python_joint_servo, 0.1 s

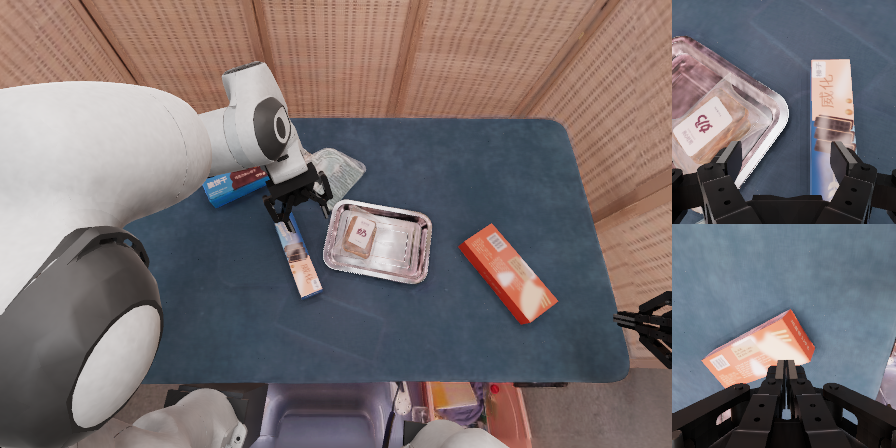R joints -38 -14 -16 -151 26 128 -35, 290 -517 191, 27 32 -91, -94 -9 -32, 1. L joints -11 16 1 -125 -27 115 112, 435 87 122, -42 -33 -84, -52 85 -7, 69. Camera 161 2 839, 35 3 -93, 12 -99 1
right.servo_j([-0.671, -0.241, -0.271, -2.627, 0.460, 2.238, -0.608])
right.gripper.move(0.001)
left.servo_j([-0.192, 0.274, 0.019, -2.184, -0.466, 2.010, 1.951])
left.gripper.move(0.069)

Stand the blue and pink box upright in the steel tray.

right.servo_j([-0.669, -0.226, -0.272, -2.594, 0.425, 2.214, -0.639])
right.gripper.move(0.000)
left.servo_j([-0.185, 0.280, 0.041, -2.194, -0.419, 2.014, 1.962])
left.gripper.move(0.068)
